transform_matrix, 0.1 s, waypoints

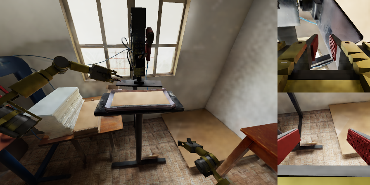R 564 -413 -12, 74 0 -67, 1 -100 1, 83. L 731 136 523, 51 -73 -45, -26 37 -89, 23. Base. Camera 51 -1 791, 87 -1 -50, -1 -100 0
right matrix: 0.668 0.011 0.744 0.564 0.018 -1.000 -0.001 -0.413 0.744 0.014 -0.668 -0.012; gripper: 0.083
left matrix: -0.818 -0.260 0.513 0.731 -0.575 0.371 -0.729 0.136 -0.001 -0.892 -0.453 0.523; gripper: 0.023
base: 0.000 0.000 0.000

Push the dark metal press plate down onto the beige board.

right matrix: 0.668 0.013 0.744 0.564 0.019 -1.000 0.000 -0.413 0.744 0.014 -0.668 -0.012
left matrix: -0.817 -0.263 0.513 0.733 -0.577 0.369 -0.729 0.137 0.002 -0.891 -0.453 0.504; gripper: 0.022
base: 0.000 0.000 0.004
